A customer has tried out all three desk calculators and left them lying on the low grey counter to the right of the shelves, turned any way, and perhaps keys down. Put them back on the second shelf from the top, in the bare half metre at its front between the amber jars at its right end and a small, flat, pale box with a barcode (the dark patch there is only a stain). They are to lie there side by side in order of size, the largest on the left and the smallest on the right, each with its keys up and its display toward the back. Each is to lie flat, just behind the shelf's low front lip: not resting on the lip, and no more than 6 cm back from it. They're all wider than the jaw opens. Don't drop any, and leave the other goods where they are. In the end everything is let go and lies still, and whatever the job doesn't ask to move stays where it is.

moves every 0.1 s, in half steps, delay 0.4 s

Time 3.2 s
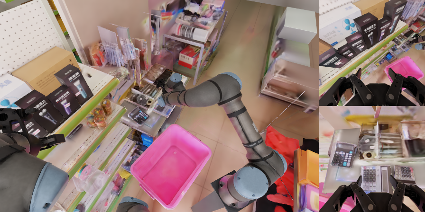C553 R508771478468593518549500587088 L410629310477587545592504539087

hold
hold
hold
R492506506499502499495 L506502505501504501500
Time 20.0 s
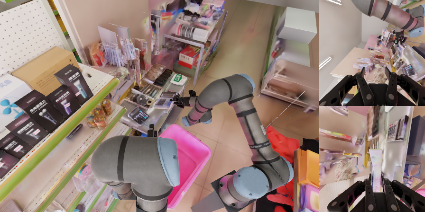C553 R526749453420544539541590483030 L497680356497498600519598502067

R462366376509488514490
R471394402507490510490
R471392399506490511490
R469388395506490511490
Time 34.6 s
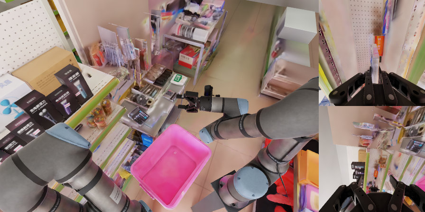C553 R524664384404517524518598504088 L373696307405517525515598491023

L463526485497500492490
L463526485497500492490
L463528485497500492490
L463530485495500493490
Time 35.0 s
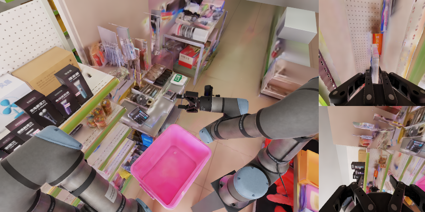C553 R524664384404517524518598504088 L368699305405520524518598489023

L461532486495500493490
L461532486495500493490
L464530489495500493490
L469534493497500492490
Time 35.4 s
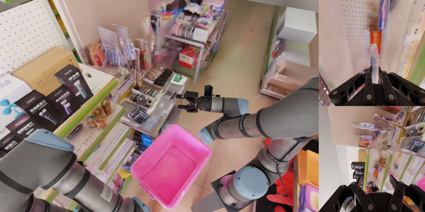C553 R524664384404517524518598504088 L364702303406524524521597488023

L472538498497500492490
L473542502497500492490
L476542505498500493490
L483540504
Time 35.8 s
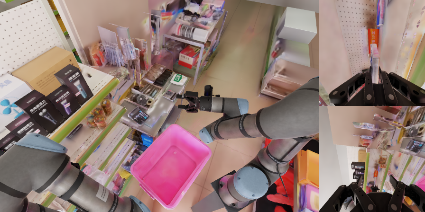C553 R524664384404517524518598504088 L359706302406527523524596486023

L489538503
L493530502500500497514
L497520500
L497512500
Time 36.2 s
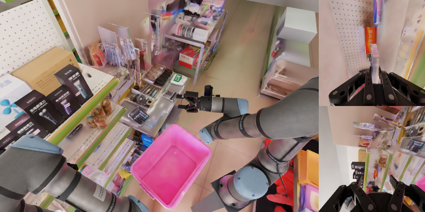C553 R524664384404517524518598504088 L356710302407529523527595486023

L499506499
L500504500
L500504500500500500488
L500504500500500500488
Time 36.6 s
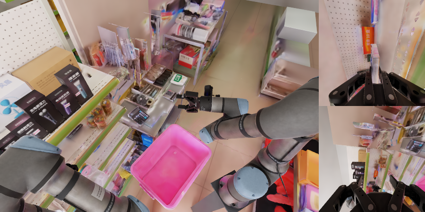C553 R524664384404517524518598504088 L356713302408530523528595485024

L500502500500500500488
hold
hold
hold
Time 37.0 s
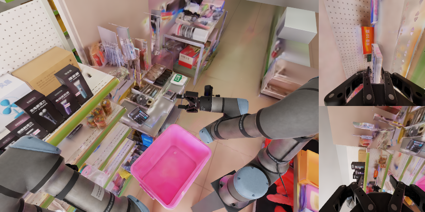C553 R524664384404517524518598504088 L356713302408530523528595485037

hold
hold
hold
hold
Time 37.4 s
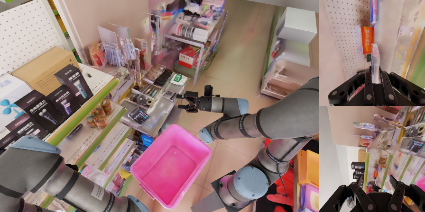C553 R524664384404517524518598504088 L356713302408530523528595485025

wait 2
L501508501492500488516
L504516501485500475516
L508528500480500465523
L514536497477500460523
L515536495480500465513
L524528489485500472509
L531520485489500479505
